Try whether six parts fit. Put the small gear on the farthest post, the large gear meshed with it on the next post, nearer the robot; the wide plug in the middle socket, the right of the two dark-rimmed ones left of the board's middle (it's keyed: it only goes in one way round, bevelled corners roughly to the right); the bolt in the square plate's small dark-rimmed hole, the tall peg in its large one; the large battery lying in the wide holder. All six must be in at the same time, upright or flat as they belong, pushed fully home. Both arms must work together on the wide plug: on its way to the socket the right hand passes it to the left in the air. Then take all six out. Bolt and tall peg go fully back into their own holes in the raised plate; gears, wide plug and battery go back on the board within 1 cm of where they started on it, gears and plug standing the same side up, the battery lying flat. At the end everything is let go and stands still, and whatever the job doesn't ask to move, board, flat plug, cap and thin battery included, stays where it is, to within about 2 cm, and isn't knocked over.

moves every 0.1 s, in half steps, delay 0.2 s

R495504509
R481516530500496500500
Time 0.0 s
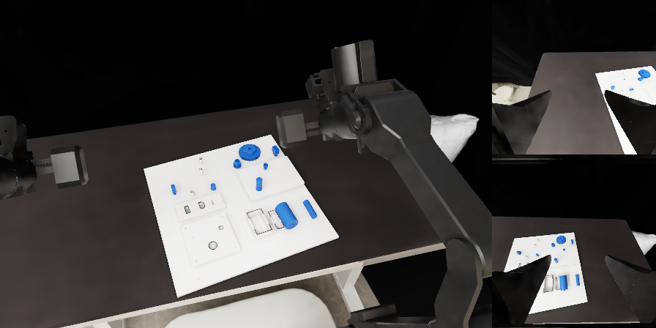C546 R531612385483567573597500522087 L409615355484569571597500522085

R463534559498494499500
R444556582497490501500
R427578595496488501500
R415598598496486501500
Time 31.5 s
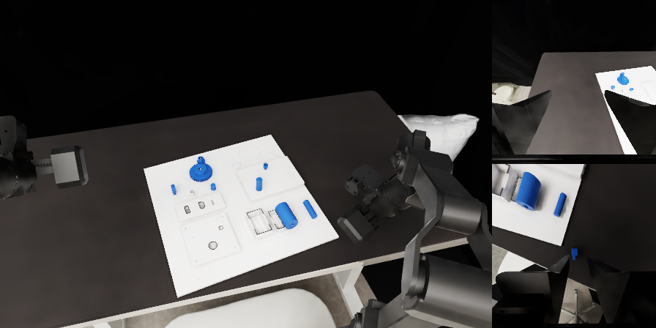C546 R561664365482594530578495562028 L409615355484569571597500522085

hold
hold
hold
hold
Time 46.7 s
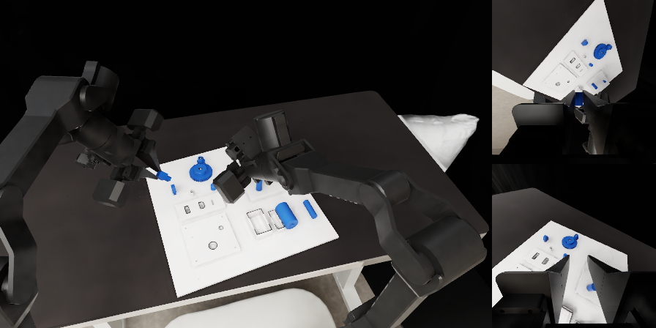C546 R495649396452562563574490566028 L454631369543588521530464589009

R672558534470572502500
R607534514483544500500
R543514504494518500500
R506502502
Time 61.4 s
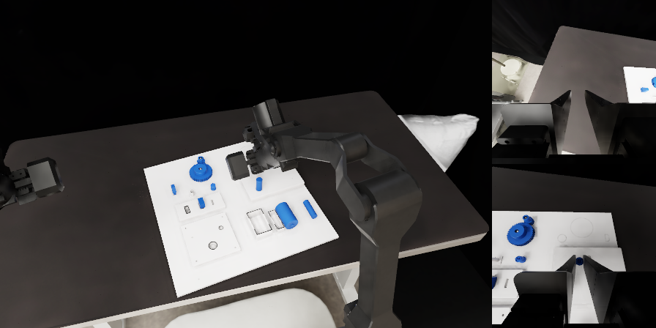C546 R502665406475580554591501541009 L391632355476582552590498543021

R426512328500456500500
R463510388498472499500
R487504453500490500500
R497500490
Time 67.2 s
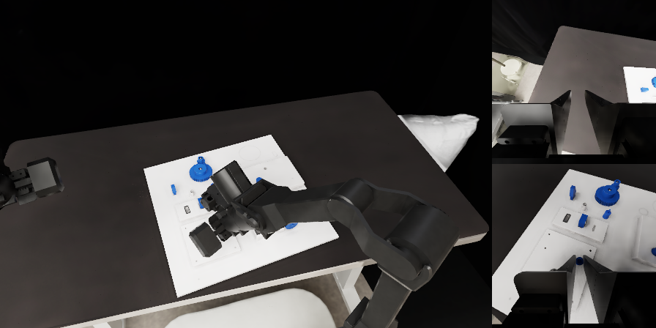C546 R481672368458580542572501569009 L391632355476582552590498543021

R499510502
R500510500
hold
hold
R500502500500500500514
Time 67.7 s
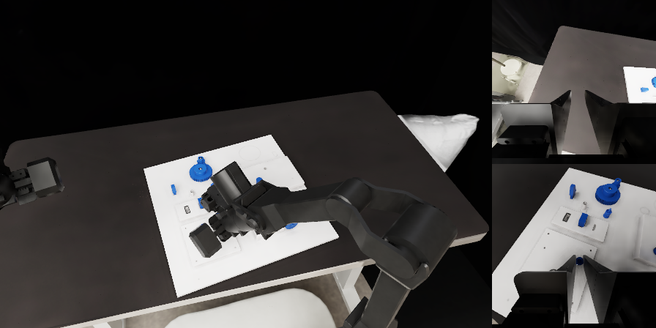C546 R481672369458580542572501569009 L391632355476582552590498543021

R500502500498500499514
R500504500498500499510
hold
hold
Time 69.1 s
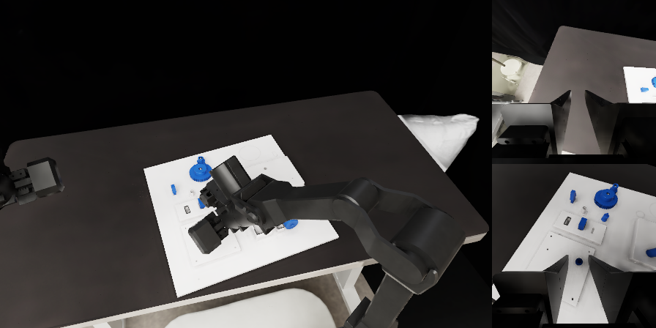C546 R481669368458581542572501570031 L391632355476582552590498543021

hold
R511496518501506503500
R539484564506520506500
R577468615512538508500
R605460638514546509500
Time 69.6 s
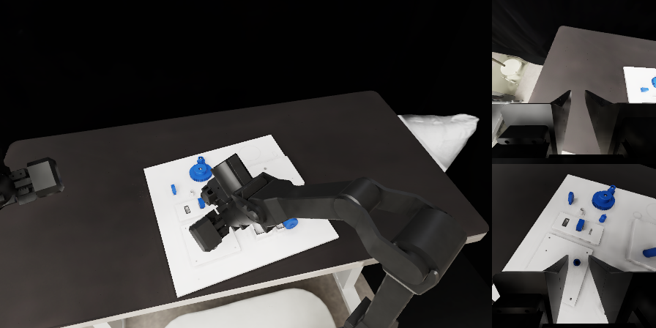C546 R483668371458580544574502567031 L391632355476582552590498543021

R610462623514542509500
R584474582511530506500
R535490533504512501500
R506498506
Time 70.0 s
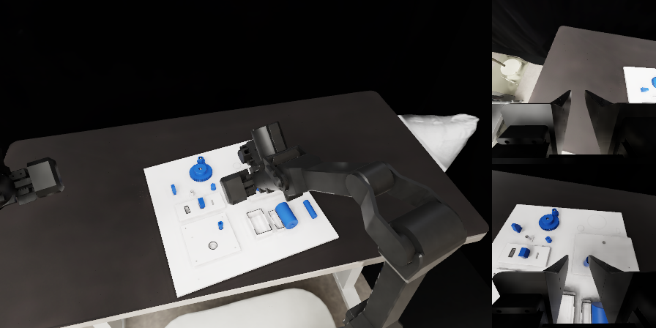C546 R504660397470572562591501542031 L391632355476582552590498543021

hold
hold
hold
hold
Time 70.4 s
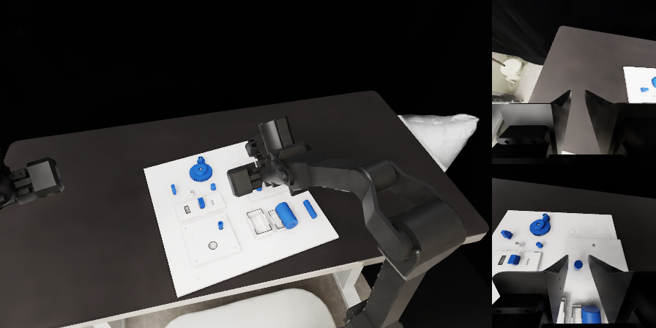C546 R505660397470572563591501541031 L391632355476582552590498543021

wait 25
R500506500
R500514500
R500518500
R500518500
R500520500
R500522500
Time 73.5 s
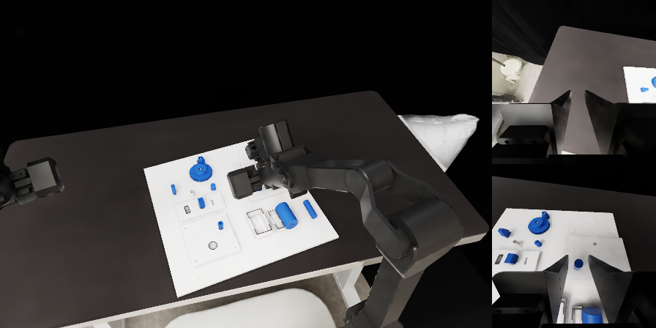C546 R505663397470572563591501541031 L391632355476582552590498543021

R500522500
R500522500
R500522500
R500522500
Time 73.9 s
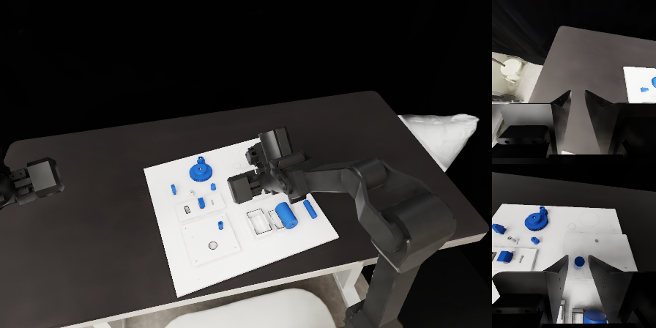C546 R505667397470572563591501541031 L391632355476582552590498543021

R500514500
R500508500500502500496
R500506500
R502506501500500500479
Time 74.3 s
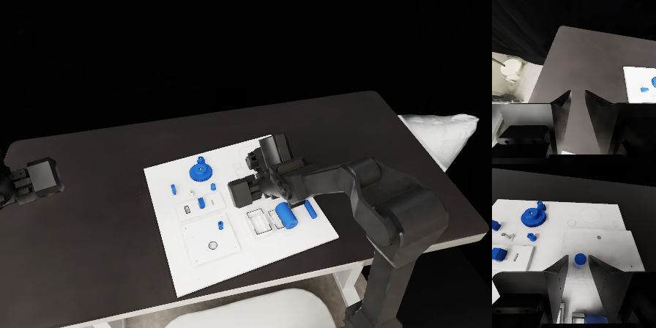C546 R505670397470572563591501541030 L391632355476582552590498543021

R502502501500500500483
R498500499500500500493
hold
hold
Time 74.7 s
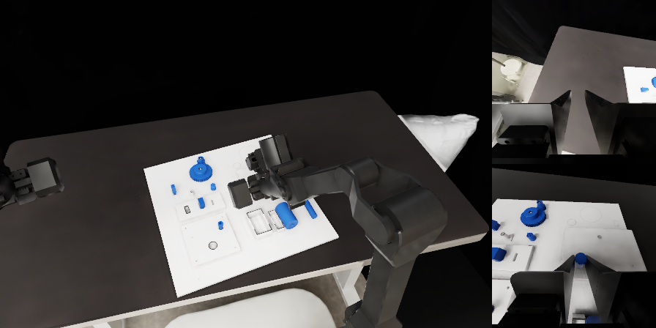C546 R505670397470572563591502541012 L391632355476582552590498543021

hold
R502496501500500500504
R500492500
R500484500
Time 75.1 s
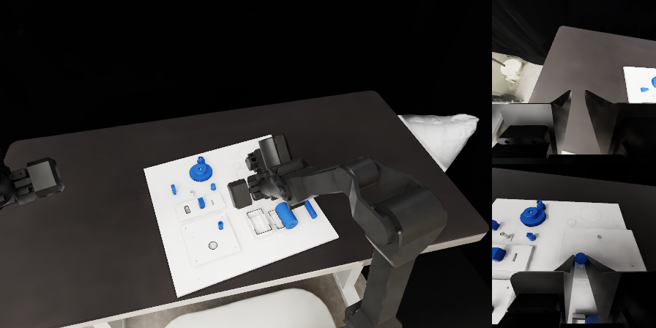C546 R505670397471572563591501541012 L391632355476582552590498543021

R500476500
R500474500
R500474500
R500474500
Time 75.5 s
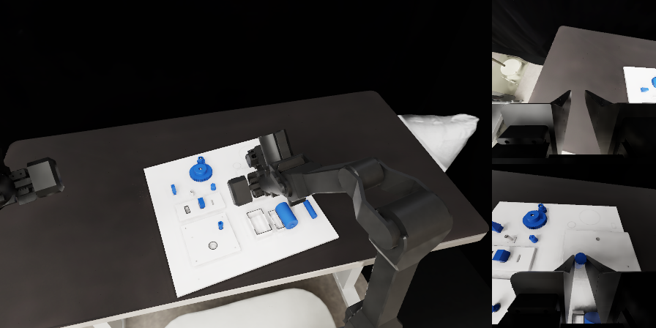C546 R505667397471572563591501541012 L391632355476582552590498543021

R500474500
R500484500
R500494500
hold
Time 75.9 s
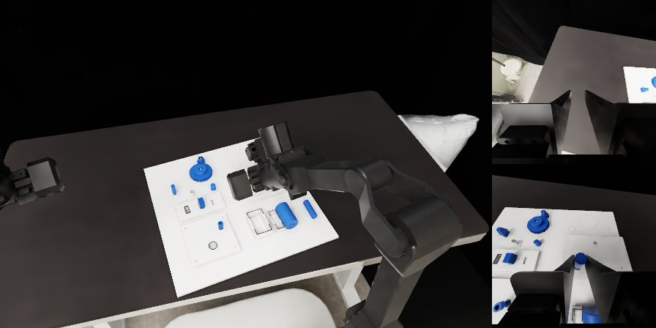C546 R505662397471572563591501541012 L391632355476582552590498543021

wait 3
R482500483500494500500
R442496442500480500500
R399496387500462500500
R381498347500450500500
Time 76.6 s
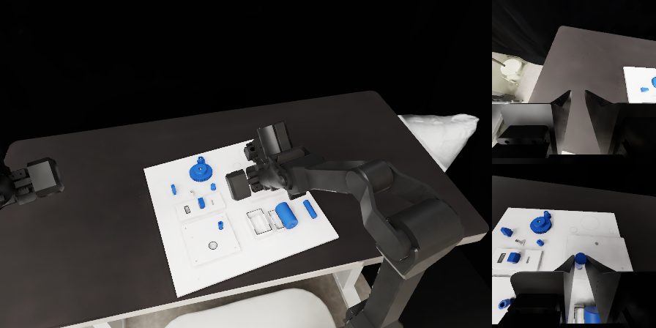C546 R500662393467572561589501546012 L391632355476582552590498543021

R395502333500446500500
R423502349500454500500
R457502398500470500500
R485502459500488500500
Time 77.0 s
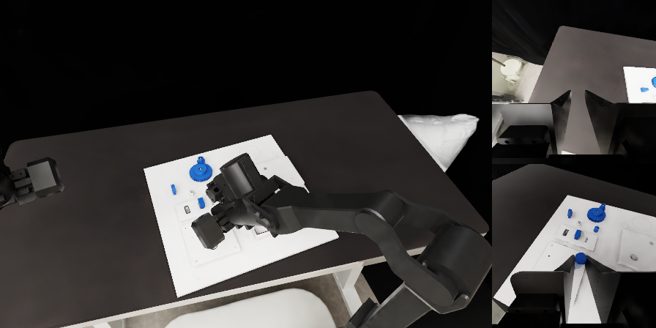C546 R480661366450572548570502571012 L391632355476582552590498543021

R500502494
hold
hold
hold
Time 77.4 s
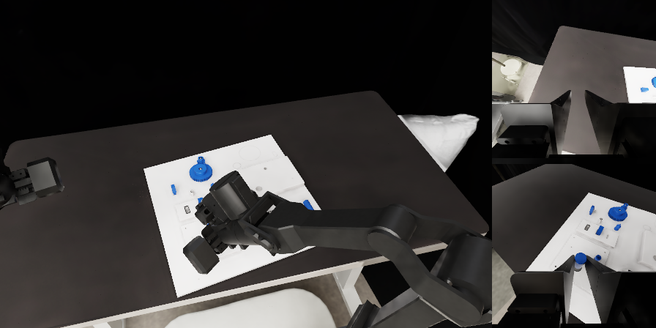C546 R477662357446572543563502577012 L391632355476582552590498543021

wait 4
R498510499
R500530500
R500536500
R501524498
R500506500
hold
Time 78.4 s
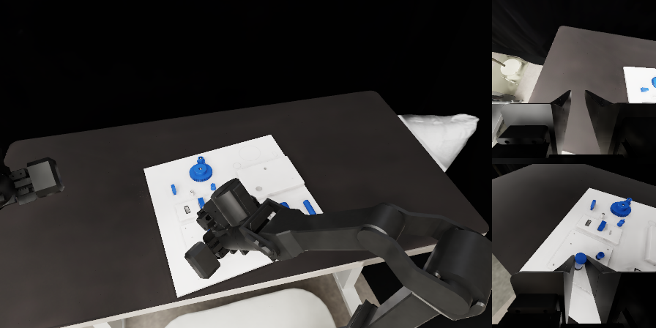C546 R477666357446572543563501577012 L391632355476582552590498543021

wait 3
R500504500
R501508498
R501508496
R501508498
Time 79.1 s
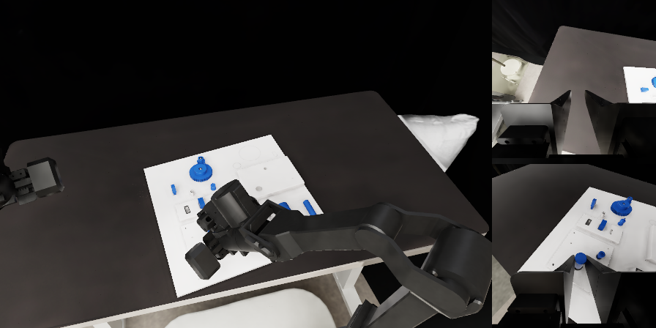C546 R477667357446572543563501577012 L391632355476582552590498543021

R500508500
R500508500
R500508500
R501510498
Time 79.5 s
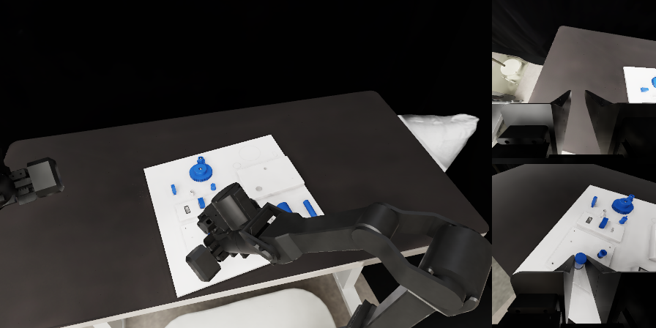C546 R477668356446572543563501577012 L391632355476582552590498543021

R501510498
R501506498
R503504499
hold
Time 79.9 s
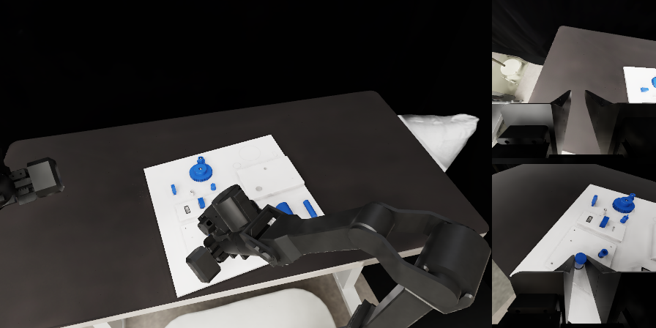C546 R477670357445572544563501577012 L391632355476582552590498543021

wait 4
R497504501
R497508501
R499506502
hold
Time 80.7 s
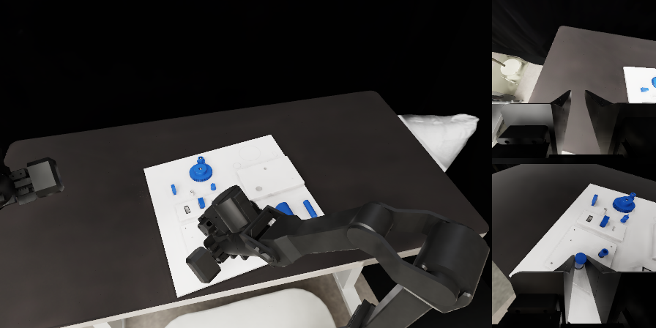C546 R477670357446572544563501577012 L391632355476582552590498543021

R498502499500498500514
R500502500500500500514
R498500499500500500509
R497498501
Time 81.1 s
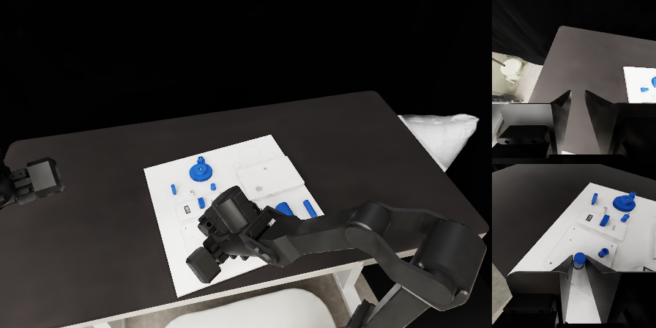C546 R477671357446572543564501577029 L391632355476582552590498543021

R499498502
hold
hold
hold
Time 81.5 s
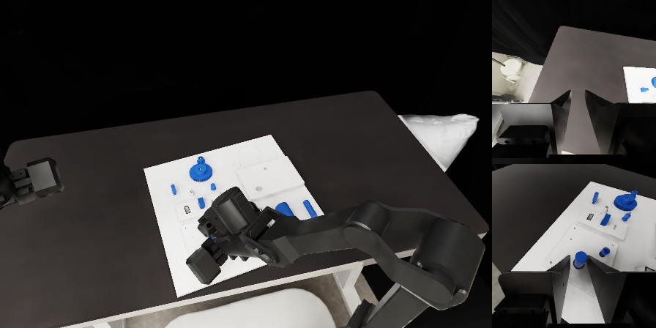C546 R477671357446572543563501577025 L391632355476582552590498543021

R500488500500500500524
R500474500500500500524
R498478499500500500511
R499480502
R499478502
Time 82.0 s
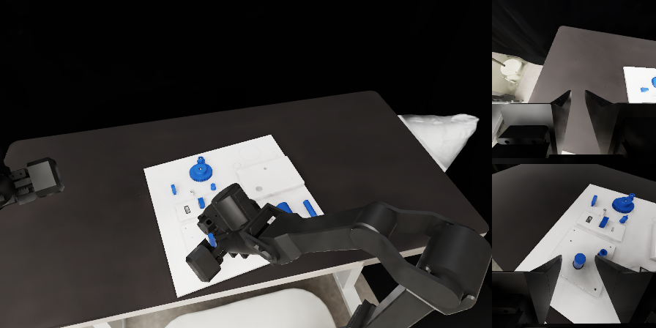C546 R477668357446572543563501577048 L391632355476582552590498543021

R500470500
R500472500
R500472500
R500472500
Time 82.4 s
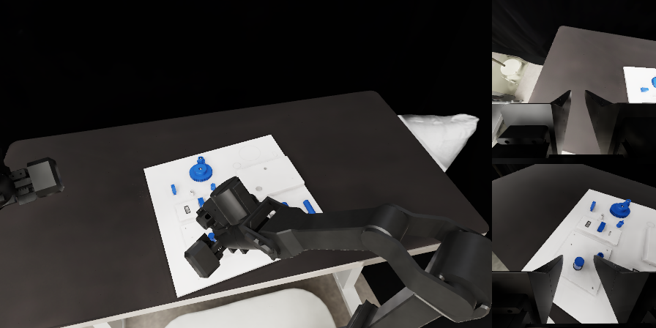C546 R477664357446572543563501577048 L391632355476582552590498543021

R500472500
R500472500
R500482500
R499492502
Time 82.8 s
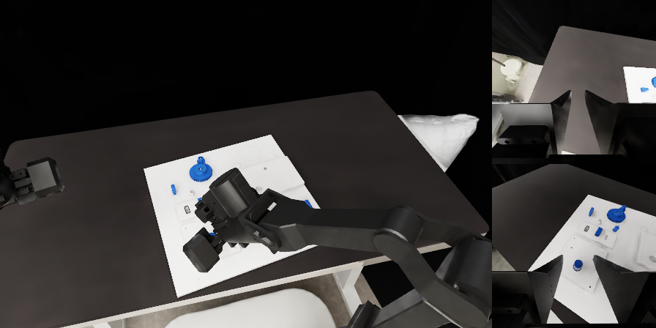C546 R477659357446572543563501577048 L391632355476582552590498543021

hold
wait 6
R503500503498500499500
R513506513494504494500
R526516528488512485500
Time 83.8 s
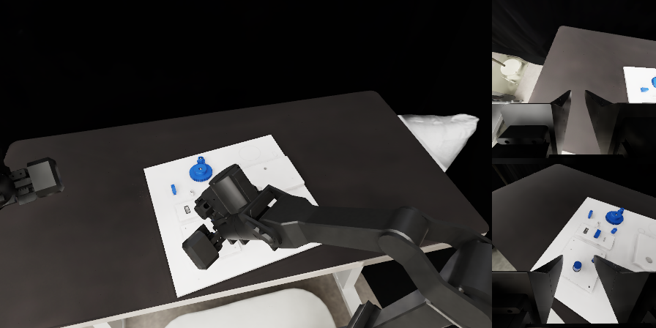C546 R477657357446572543564502577048 L391632355476582552590498543021

R541522540484516480500
R556524547479520476500
R570526548474524472500
R580524544467526472500
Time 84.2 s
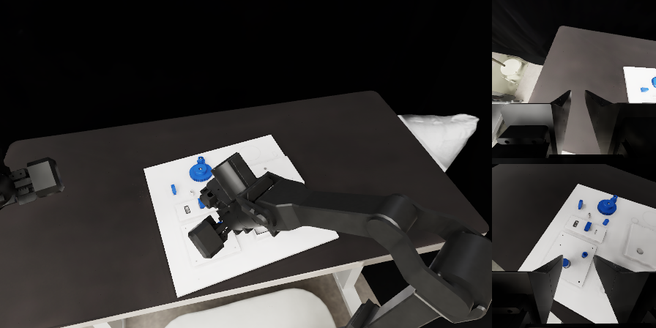C546 R483660363457581540570501571048 L391632355476582552590498543021

R588522539465528473500
R590518533465528473500
R589514524464526475500
R585508517465524479500
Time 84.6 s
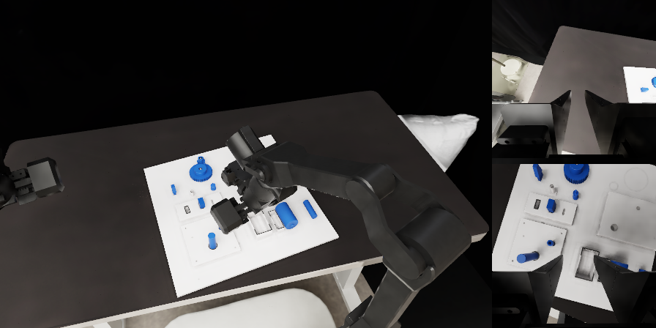C546 R500665371480594526582501557048 L391632355476582552590498543021

R580504508468522483500
R564502503472518488500
R549500500478514490500
R528500499487508495500
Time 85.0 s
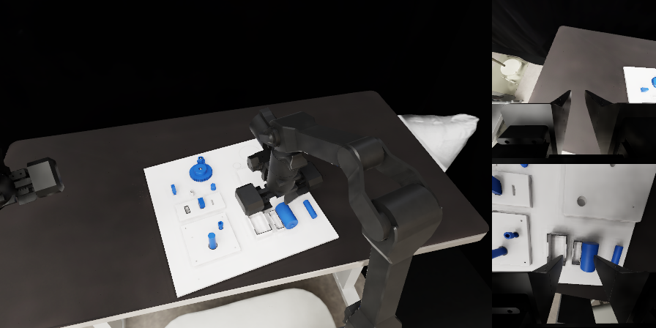C546 R516666374496600505591501542048 L391632355476582552590498543021

R511500499
hold
hold
hold
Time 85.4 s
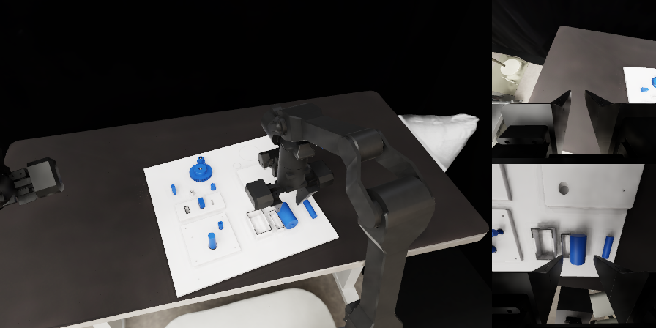C546 R521666374500600498593501538048 L391632355476582552590498543021

hold
R500506500
R500512500
R500518500
R500520500500498500500
R500520500
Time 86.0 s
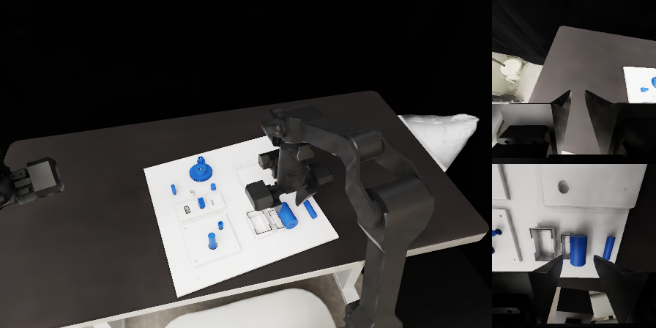C546 R521667374500600498593501538048 L391632355476582552590498543021

R500518500
R500512500
R500512500
R500512500
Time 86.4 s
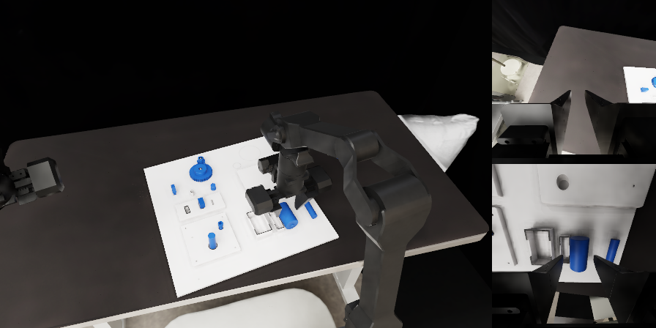C546 R521671374500600498592501538048 L391632355476582552590498543021

R500514500
R500510500500500500493
R501508498500500500493
R501504498500500500481
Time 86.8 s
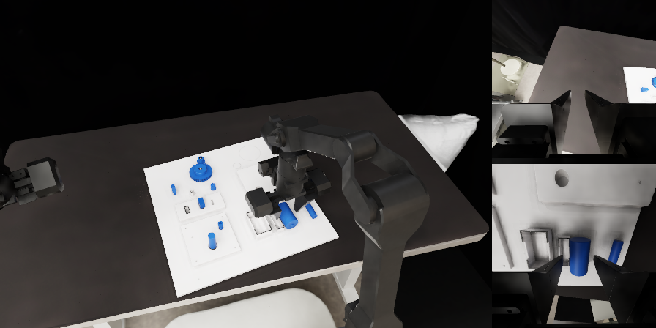C546 R521673374500600498592501538045 L391632355476582552590498543021

R501502498500500500483
R500500500500500500492
R498500499500500500494
R500500500500500500494
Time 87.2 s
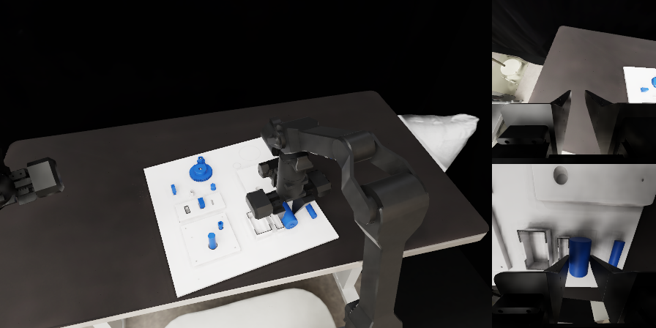C546 R521674374500600498592501538030 L391632355476582552590498543021

R500500500500500500494
R500496500500500500504
R500492500
R500486500
R500482500
R500482500
R499480502
